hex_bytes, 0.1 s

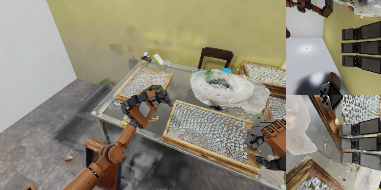R 507 604 292, -5 100 8, -42 5 -90, 28, tips -137 -55 128, -126 -88 125, -104 -116 123, -83 -142 111. L 66 393 442, 56 -70 -45, 82 39 42, 35, tips -132 62 127, -132 104 125, -107 130 124, -81 152 113. Base. Camera 649, 0 67 74, 100 0 0

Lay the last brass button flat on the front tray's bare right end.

81180B7C87FF7FD7F8C27800800800800800800800800800800800800800800800800800800B84800800800800800800800800800800800800800800800
